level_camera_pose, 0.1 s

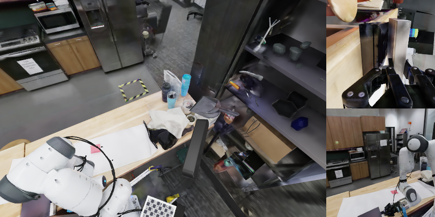R -679 1034 21, -93 22 -29, -21 -98 -7, 18. Camera 1116, 0 82 57, 100 0 0
R330759255407522471479402493018

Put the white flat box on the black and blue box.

R327757255406519470482402494000
